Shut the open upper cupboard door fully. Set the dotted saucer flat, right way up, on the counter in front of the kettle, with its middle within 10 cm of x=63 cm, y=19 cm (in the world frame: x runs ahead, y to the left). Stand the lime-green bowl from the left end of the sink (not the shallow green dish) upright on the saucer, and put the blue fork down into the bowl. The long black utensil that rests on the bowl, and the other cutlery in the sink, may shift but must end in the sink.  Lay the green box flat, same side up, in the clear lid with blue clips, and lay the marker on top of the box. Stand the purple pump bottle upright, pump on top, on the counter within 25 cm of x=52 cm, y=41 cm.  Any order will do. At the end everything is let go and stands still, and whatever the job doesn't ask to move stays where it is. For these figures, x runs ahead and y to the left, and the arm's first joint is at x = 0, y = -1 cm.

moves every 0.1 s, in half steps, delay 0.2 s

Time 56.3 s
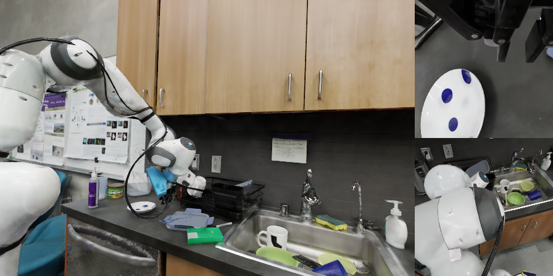C500 R452577488465580549447440561023e403459388

R561484470483506488500
R568490467480508486500
R582490463478510485500
R563494472481510488500
R569498470481512488500
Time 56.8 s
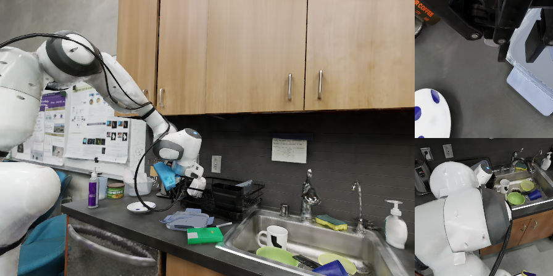C500 R464574481475587542445451568023e404458385

R574504467481514488500
R587508462478518487500
R573510470481514490500
R579512468479516491500
R586514466479516489500
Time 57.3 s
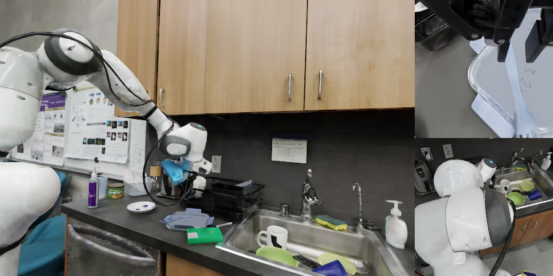C500 R477572476484591537448460575023e405458385

R598516461476520487500
R581516468479516489500
R582516467479516489500
R588514466476516487500
R599514461476520487500
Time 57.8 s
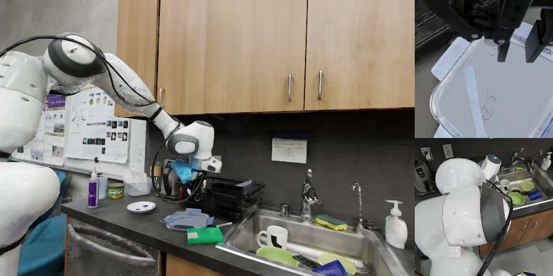C500 R490572470492595532454469583023e407460388

R581512470479516489500
R582514467479516489500
R586514464477516489500
R597512459474518488500
R580512466477514491500
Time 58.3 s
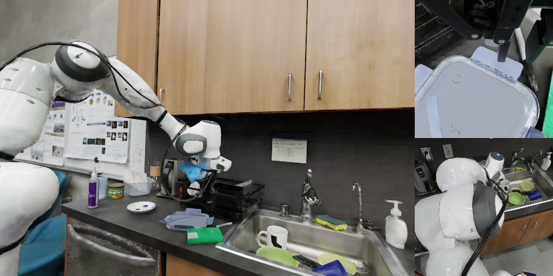C500 R503573465501597525461478589023e408463393

R582512467477514491500
R586512466476514494500
R596512462476514494500
R576512467478510495500
R577514469477508498500
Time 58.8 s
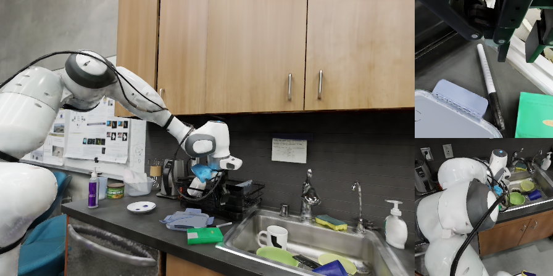C500 R518573460510598517468487594023e412468399

R581516470477508498500
R591514469475508498500
R574516475479506499500
R575518477480504501500
R579520478478502501500
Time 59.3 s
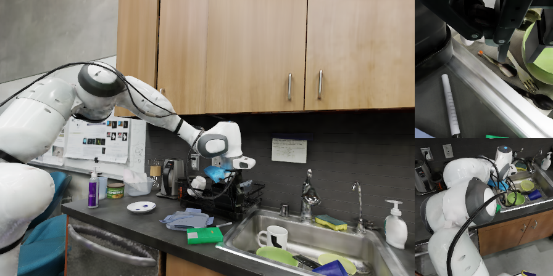C500 R533573454515598510473495596023e418474404

R583520477478502501500
R571520480480502503500
R564520482480502503500
R554520485482502502500
R547518488482502502500
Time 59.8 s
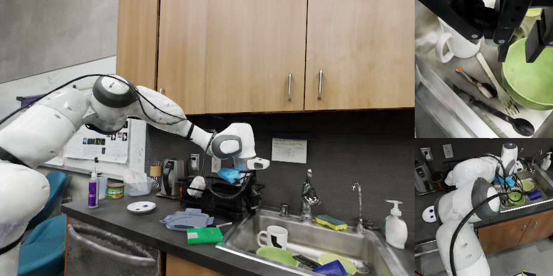C500 R547574450517599504474501597023e426482408

R538518488484502504500
R531516490484502504500
R524516490484502504500
R516516492487502505500
R513516493487500505500
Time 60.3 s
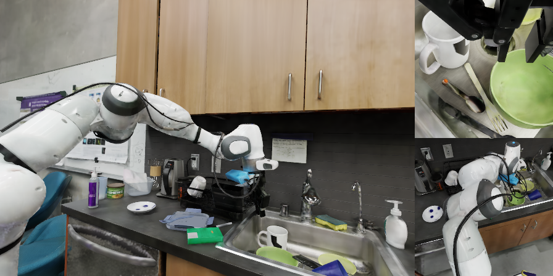C500 R555575449518598500475505597023e432488408

R514516490487500505500
R514516490487502505500
R514518490487502505500
R508518492489502505500
R502518493489500505500
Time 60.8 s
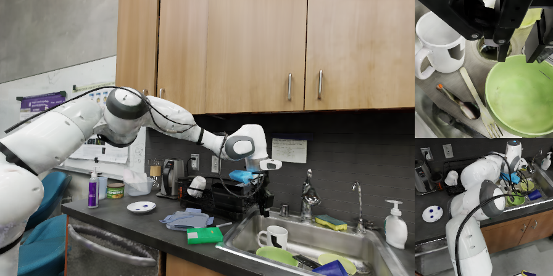C500 R558575448518598499475506597023e435491408

R498516492489500505500
R494516493489500505500
R494516493489500505500
R494516493489502505500
R497514495491502504500
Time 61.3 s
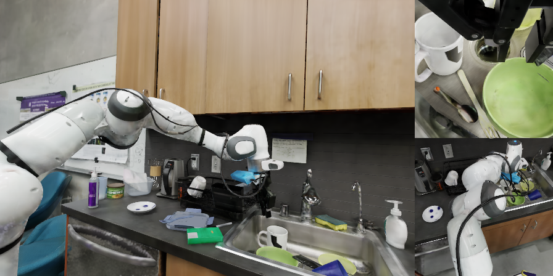C500 R560575448518598498475507597023e437492408

R500510498495502503500
R501504498
hold
hold
hold
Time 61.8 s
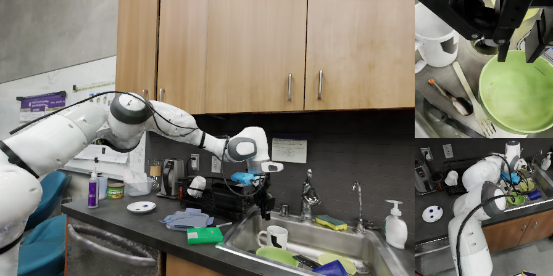C500 R559577447516599493475511596023e438494409

R497498503
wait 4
R497518503496494499500
R495538505490490500500
R494562510485482500500
R497578511482478500500
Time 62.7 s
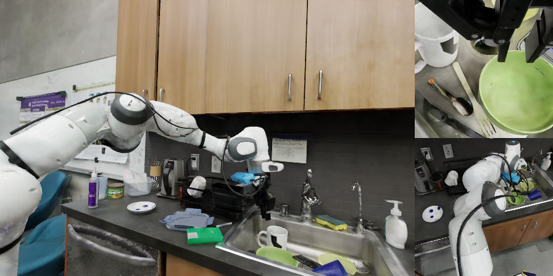C500 R559578447516599493475511596023e438495409

R503588514479474499500
R508588515479472497500
R512588516479472497500
R516586517478472495500
R520560514484478496500
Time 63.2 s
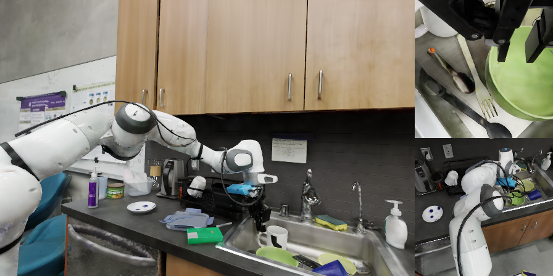C500 R555592449514598483464521591023e439502412

R523554511488480495500
R524548506493482496500
R524542504495484497500
R525540500497486497500
R527536500499488496500
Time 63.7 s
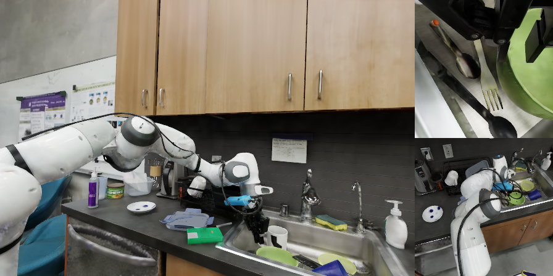C500 R555603451515596475456529585023e441511415

R524532498499490496500
R523528501499490496500
R521520503501490496500
R519520503501492496500
R519520501501492496500
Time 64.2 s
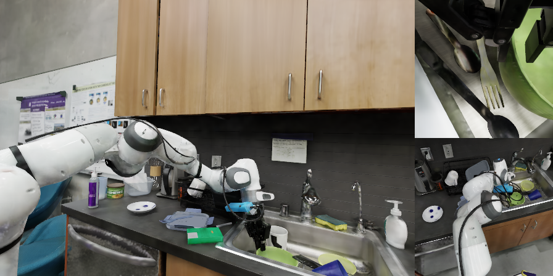C500 R556609450516595474455530584023e442514415

R519522501501492496500
R519524501501492496500
R519518501501492496500
R517514504501492496500
R517508504501492496500
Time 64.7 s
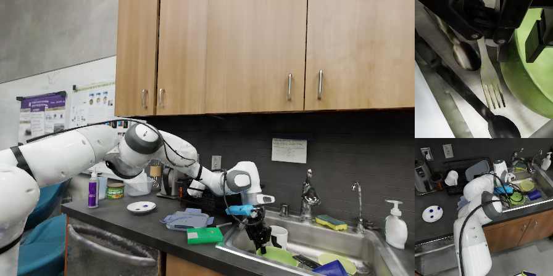C500 R557611449516595474454531583023e443516414

R516506504501492496500
R516506504501492496500
R516506504501492496500
R513508503501494498477
R508506500501496498477
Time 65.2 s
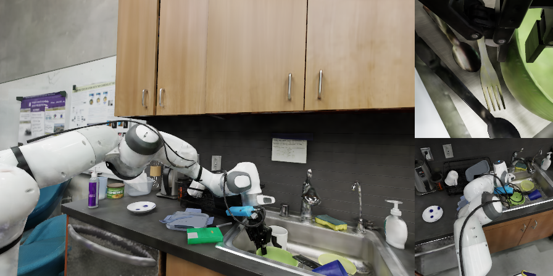C500 R558612449517595474454531583023e443517414

R504504501500498500481
R500500502500500500491
R499500502500500502495
R498500500500500502495
R498500500500500502495
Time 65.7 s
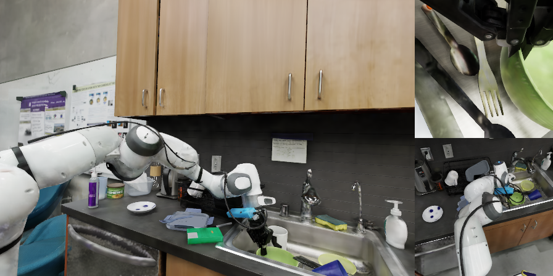C500 R559613449519595475452531582005e444517414

hold
hold
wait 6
R489484499
R483470498
R470448495
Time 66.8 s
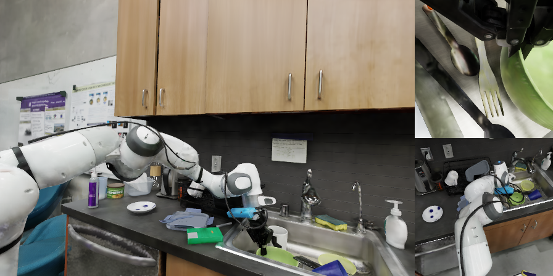C500 R559613450518595475452531582005e444517414

R456426490
R452386483
R453354477
R454332472
R453326470
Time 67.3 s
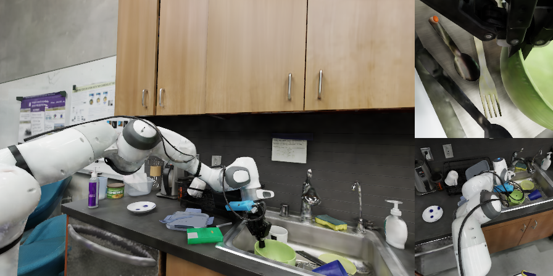C500 R557604451519595476451530582005e441511415

R440332466
R427342463
R407382474
R394418487
R386446496
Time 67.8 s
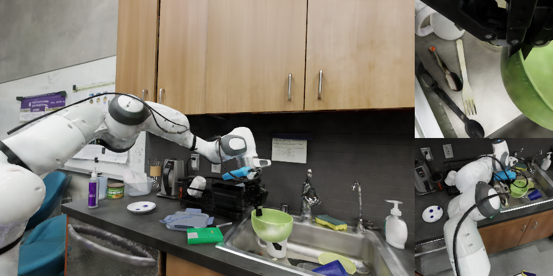C500 R552573449519595476452531582005e433493412

R407472492
R409486498
R408494504500506498495
R404496512500506498495
R418494510499506496495
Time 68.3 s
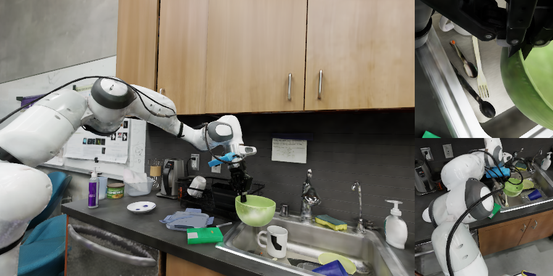C500 R537563452518595476450530581005e421482410

R417494513501506496495
R417494514501506496495
R410496518501504496495
R424496511
R423496513501504496495
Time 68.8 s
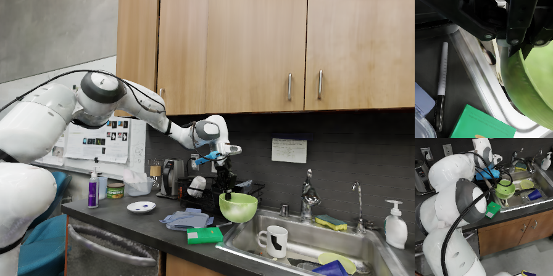C500 R522563459517595474450531581005e413477409

R419496514503504495495
R412496518503504495495
R425496513503504497495
R423496513
R423498513
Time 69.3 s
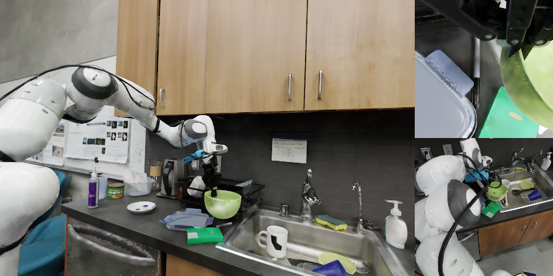C500 R508563466518595474450531581005e406474408

R414498517
R427500512
R421500515
R419500516500502498495
R410502520
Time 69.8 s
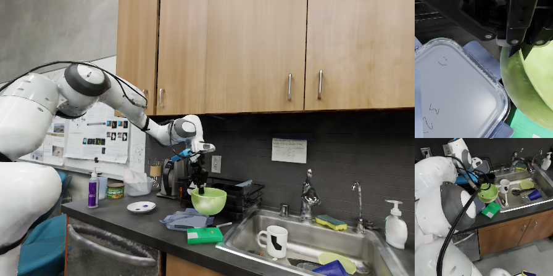C500 R495563473518595475450530581005e400471406

R423500513
R421502515500502498495
R419502516
R413502522500500498495
R425502514
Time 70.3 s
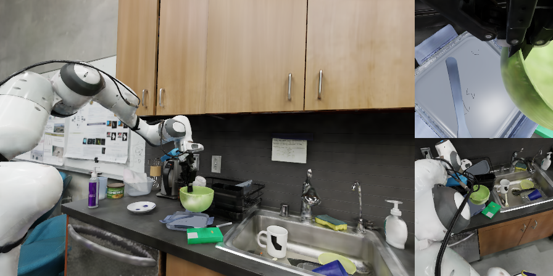C500 R482563480519595476449531580005e396471406

R424502517500500500495
R422502519500500500495
R418502527500500498495
R431498521
R430498524500500498495
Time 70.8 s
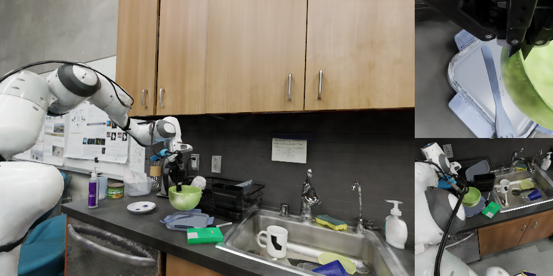C500 R468565488519595477446530579005e392471406

R430498526497500497495
R424500533497498497495
R438500526
R437504530
R436506532499500494495
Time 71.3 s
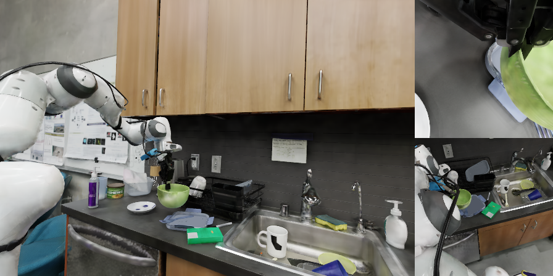C500 R454565495519596478443529577005e389471406

R429508538
R442508531
R438508534497500495495
R435508537
R426508543499500496495
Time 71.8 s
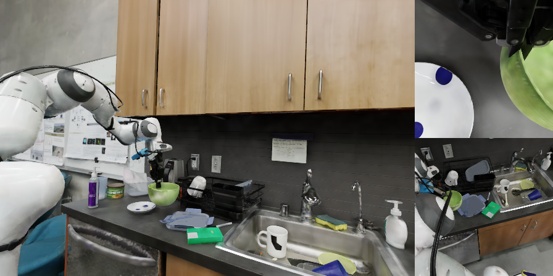C500 R442566503520596478441529575005e385474408

R439508536
R435512539
R434514539499502496495
R429516545
R439514538
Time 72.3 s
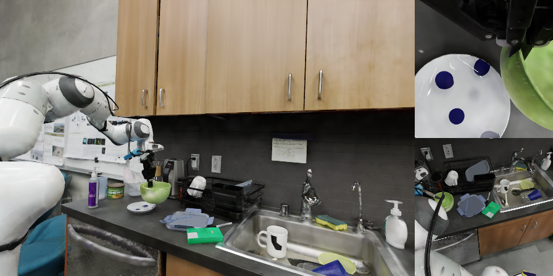C500 R429567511521595479439530573005e382478412

R445514534
R454514530499506496495
R459514527499506496495
R465512523500506498495
R470512520500506498495
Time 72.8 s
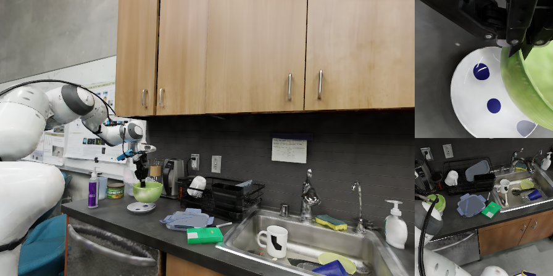C500 R418569518522595479438530572005e380483416

R475510516500506498495
R484508512500506498495
R488506509500506498495
R488506509500506498495
R484506508500508498495
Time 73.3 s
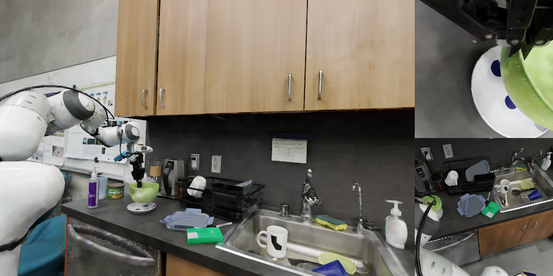C500 R413570521522595478437531572005e379487419

R482508509502508500495
R484508508502506500495
R489506505500506498495
R494506501500506498495
R496504501500506498495
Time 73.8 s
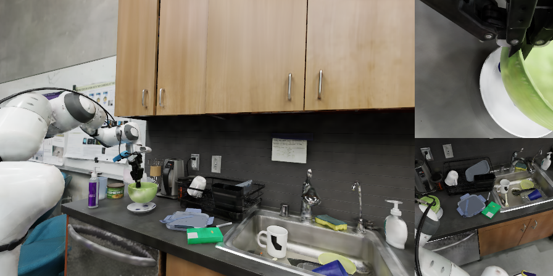C500 R411571523522595478438531572005e379489420

R498504499501506498495
R496504499502506500495
R496504499
R498502499
hold
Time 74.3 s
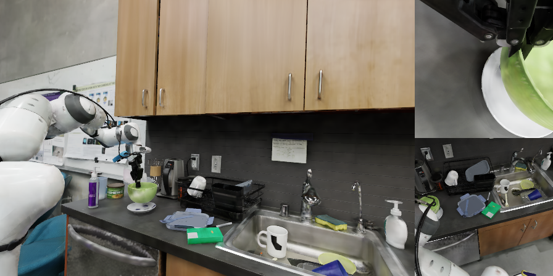C500 R411571523523595478439531573005e379490420

hold
hold
R500514498
R501524498
R502526500
R502528501
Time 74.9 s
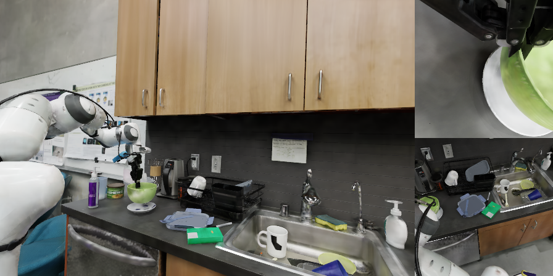C500 R411572523522595478440531573005e379490420

R503526503
R503524503
R503520503
R501520504
R500520502
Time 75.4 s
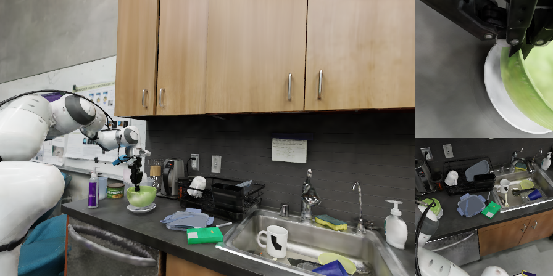C500 R411576522522595477440532573005e378491421

R500520502
R500516502
R501510504
R501506504
R501504504
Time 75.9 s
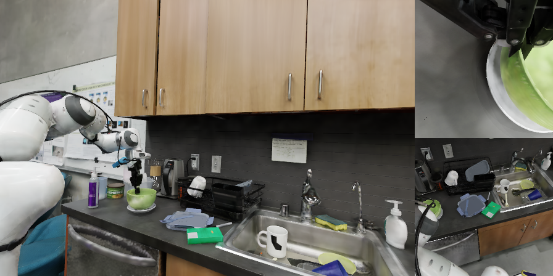C500 R411579521522595477440532573005e378491421

R499502504502500500525
R499502504502500500525
R499502504502500500523
R499502504502500500513
hold
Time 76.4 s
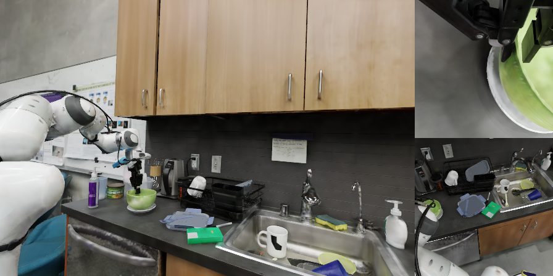C500 R411579522522595477440532574021e378491421

hold
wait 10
R497478505
R492458508
R504432501502498501500
R517412487501498504500
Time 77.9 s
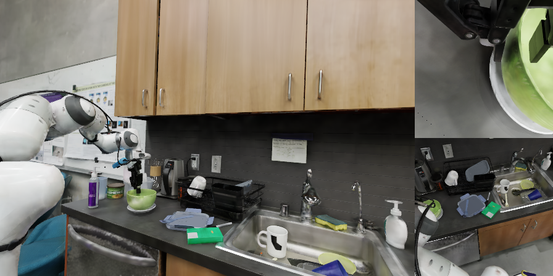C500 R410579523522595478440531574030e378490421

R544426462501498506500
R564448441502496508500
R571472429500494508500
R576488423502492510500
R573494422502490510500
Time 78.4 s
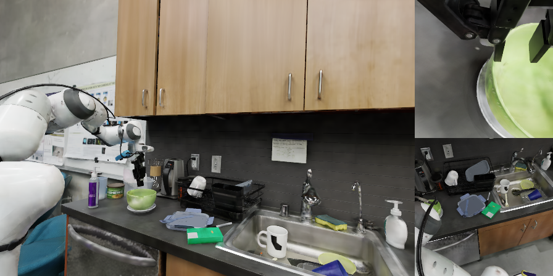C500 R416569522520596482440526576030e380485417

R568494425504490509500
R568492425504490509500
R570492425507490511500
R567490428507490511500
R570490427507490511504
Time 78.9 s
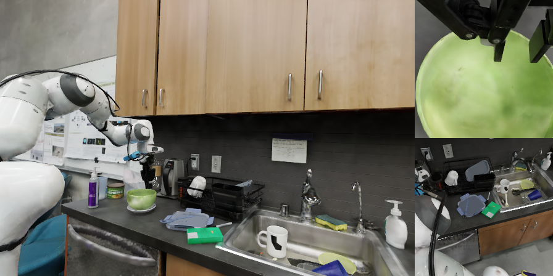C500 R429570511515598486438521576030e384475410

R572488426507490511500
R567488432506490509500
R569490431506490509500
R570490433508488508500
R567490436508488508500
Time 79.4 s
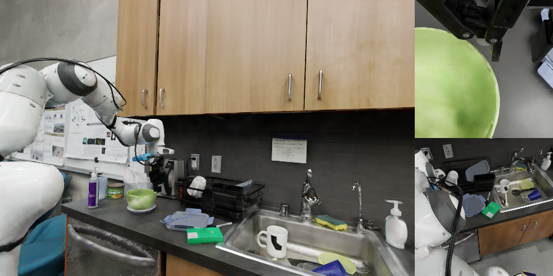C500 R443570500510599490436514576034e390467402

R568490436508490508500
R567488438508490508500
R562488443508490508500
R543488458506490509500
R534490465506492509500
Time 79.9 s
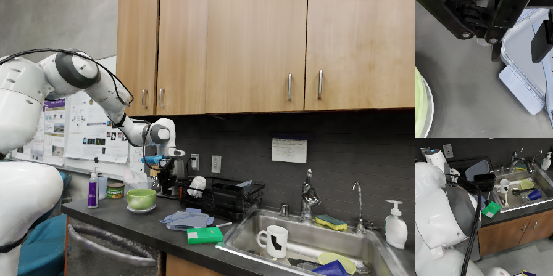C500 R457570489506600494434508575034e396463396

R528490472508492506500
R527490477507492504500
R525490477505492505500
R522490480505494505500
R519490485505494505500
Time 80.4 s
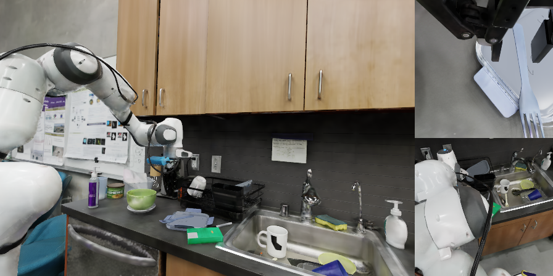C500 R463570483503600497432505574034e399461392

R519490485505494505500
R519488485505494505500
R519488485505494503500
R517488487505494503500
R512488491505494503500
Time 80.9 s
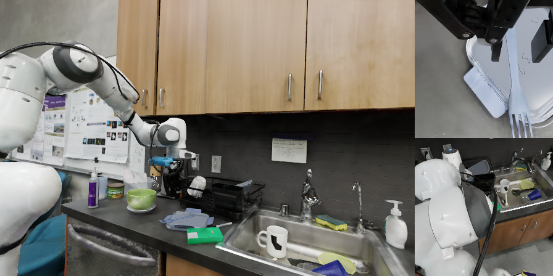C500 R466571480501600498432502573034e401461391

R507488494505494503500
R505490497502494501500
R505490497502494501500
R505490497502494501500
R505490497502494501500
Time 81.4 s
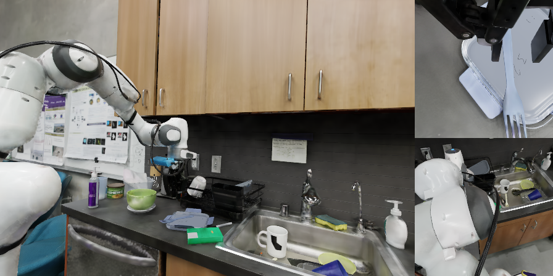C500 R468570479501600498432502573034e401460391

R503492497
R500496498
hold
hold
hold
